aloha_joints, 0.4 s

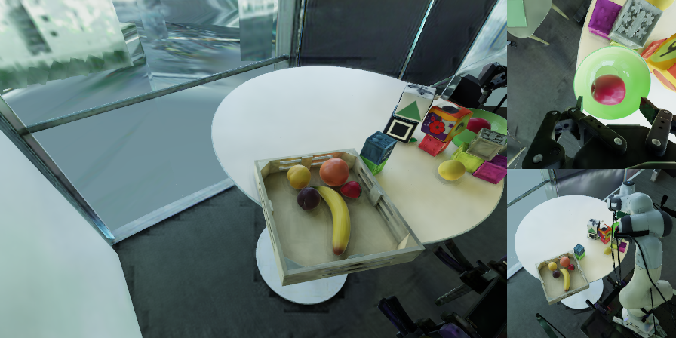R joints -34 25 -10 -106 4 128 5, 456 -440 139, -4 1 -100, 76 64 -2, 87. Camera 315 453 503, 59 -37 -72, -53 -85 0
[-0.601, 0.437, -0.181, -1.847, 0.066, 2.227, 0.091, 0.99]

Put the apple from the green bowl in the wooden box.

[-0.612, 0.483, -0.166, -1.840, 0.096, 2.295, 0.059, 1.00]
